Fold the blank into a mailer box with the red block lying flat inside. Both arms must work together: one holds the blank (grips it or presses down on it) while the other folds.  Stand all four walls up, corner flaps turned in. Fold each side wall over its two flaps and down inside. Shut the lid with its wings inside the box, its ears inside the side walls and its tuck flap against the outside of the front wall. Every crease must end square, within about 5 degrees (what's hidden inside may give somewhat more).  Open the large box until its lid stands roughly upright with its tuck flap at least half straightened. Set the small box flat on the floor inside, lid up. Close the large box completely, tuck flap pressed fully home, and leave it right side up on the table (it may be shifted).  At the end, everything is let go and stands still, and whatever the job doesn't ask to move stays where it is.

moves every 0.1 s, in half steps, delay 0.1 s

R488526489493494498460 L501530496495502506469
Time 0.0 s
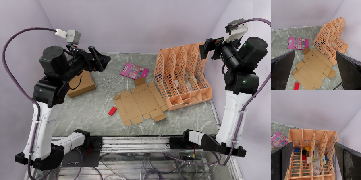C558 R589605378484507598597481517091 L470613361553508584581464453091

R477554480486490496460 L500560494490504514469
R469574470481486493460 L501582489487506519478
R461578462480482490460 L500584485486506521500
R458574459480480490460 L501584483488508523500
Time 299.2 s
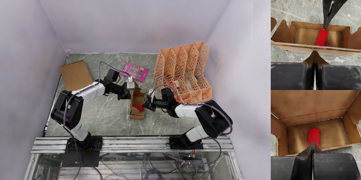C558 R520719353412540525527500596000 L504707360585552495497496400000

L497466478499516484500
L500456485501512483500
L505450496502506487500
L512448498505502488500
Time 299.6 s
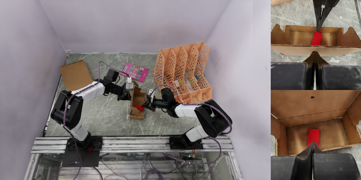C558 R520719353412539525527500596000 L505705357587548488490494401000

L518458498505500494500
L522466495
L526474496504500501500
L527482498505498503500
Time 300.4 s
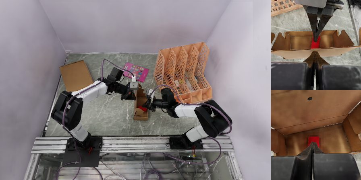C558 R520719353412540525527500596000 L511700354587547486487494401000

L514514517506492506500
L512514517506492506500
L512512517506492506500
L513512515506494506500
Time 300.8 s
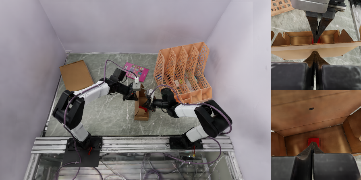C558 R520719353412540525527500596000 L513701354586549486487494401000

L513516515506494506500
L513514515507494508500
L509510516506494506500
L505506517506494505500
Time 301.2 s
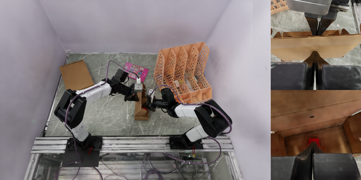C558 R520719353412540525527500596000 L515703354584552486487494401000

L501504516505492503500
L501502516505492503500
L501502516505494503500
L500502515507494502500
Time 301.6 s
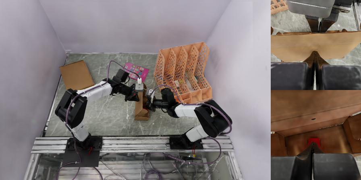C558 R520719353412540525527500596000 L516704354584552486487494401000

L500502513505496503500
L501500510
L501500504
L501500502
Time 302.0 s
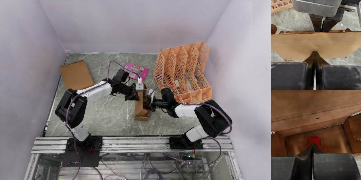C558 R520719353412540525527500596000 L515704356584554489490496401000

hold
hold
hold
R517488495
R537480490
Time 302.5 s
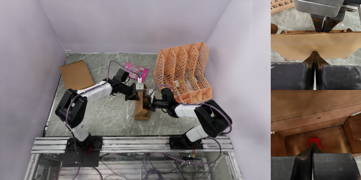C558 R520719353412540525527500596000 L515704356584554489490496401000

R552470486
R560462483
R556488484499492498500
R554518485496486493500
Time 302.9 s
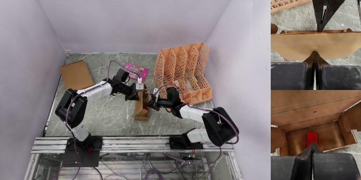C558 R526715353412539527529499596000 L515704356584554489490496401000

R550542486493482490500
R544540488493480490500
R531524492498482494500
R509510501502484499500
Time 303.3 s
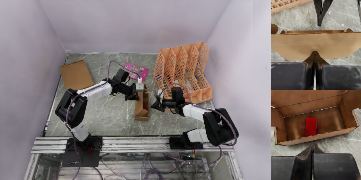C558 R536720352413544521525502597000 L516704356584554489490496401000

R492504502504488501500
R483502505505492503500
R482498510505494503500
R480496515508496504500
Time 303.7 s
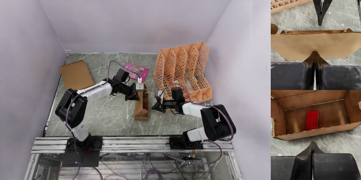C558 R536723351413546517521504598000 L516704356584554489490496401000

R483494514508498504500
R482492516508498504500
R484492516508500504500
R487494512
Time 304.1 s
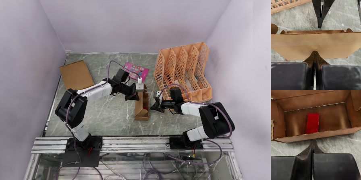C558 R535724351412545516519502598000 L516704356584554489490496401000

R491494511
R493494513
R495494510
R496496508
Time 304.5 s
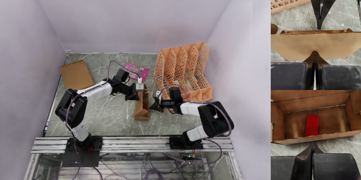C558 R533724352412544516518501598000 L516704356584554489490496401000

R496496508
R498496507
R500498506
R499498504
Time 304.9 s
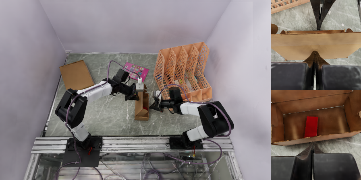C558 R533724352412544517519501598000 L516704356584554489490496401000

L501502496500494500500
L502502493500490500500
L508506493501490502500
L510512497501490504500
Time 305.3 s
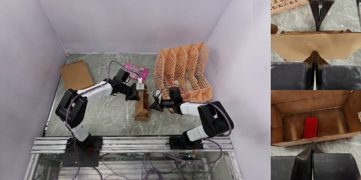C558 R533724352412544517519501598000 L517704355584553489490495401000

L510516499504492505500
L511520503504492507500
L506522505502492508500
L504526507502492508500
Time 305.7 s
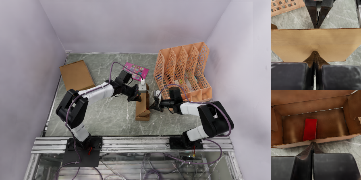C558 R533724352412544517519501598000 L519704354584554490490496401000

L503528510503492510500
L504524511503492510500
L507524510503492510500
L508520512504492507500
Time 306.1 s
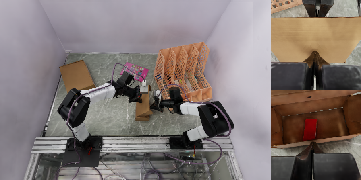C558 R533724352412544517519501598000 L520707353582556489491495401000

L509514514504492507500
L505508517506492505500
L504502518507492502500
L501502516507492502500
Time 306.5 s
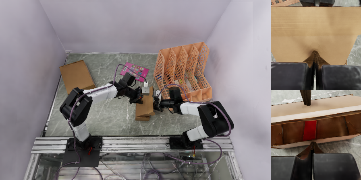C558 R533724353412544517519500598000 L522709353580559489491494401000

L499500517507492502500
L499500515504494501500
L500500513504494501500
L499500509
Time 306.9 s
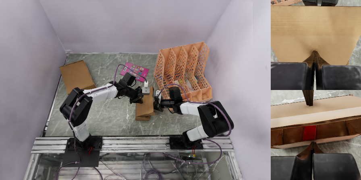C558 R533723353412544517519500598000 L522709354580559491493495400000

L500500506
hold
hold
hold
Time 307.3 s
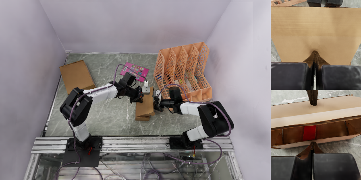C558 R533723353412544517519500598000 L522709355580559494494497400000

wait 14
R500500500499492498540 L495502497
R501498502499484496540 L493502498
R486500502499484496540 L480502498
R472502496497488499512 L472502496
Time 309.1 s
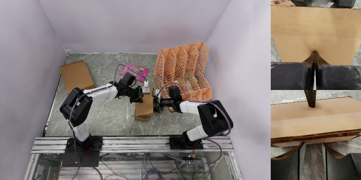C558 R532723354412545515517500599040 L522709355580560494495497400000

R457506489497492499508 L453500498
R443504491 L440494502
R437498505 L434490502
R436494518505506503500 L434490498503506497500
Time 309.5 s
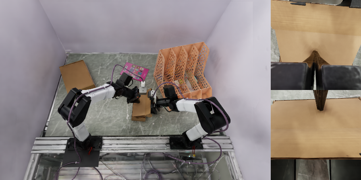C558 R526724351412547507509502600049 L516711355580560494496495400000

R445492524505508503500 L441492493501506497500
R450492526505510503500 L449496491501508497500
R464490526505510503500 L463498489501508497500
R476490522505510503500 L475500489501508497500
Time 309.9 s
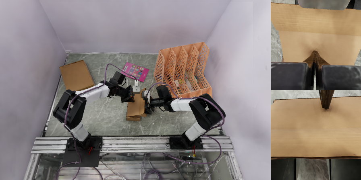C558 R518725351412547506509503600049 L508711356580560495497496400000

R498492520505508503500 L488502487499506498500
R512492517505506503500 L493502490
R519492515508506504500 L497506490
R523492512508504504500 L499506492
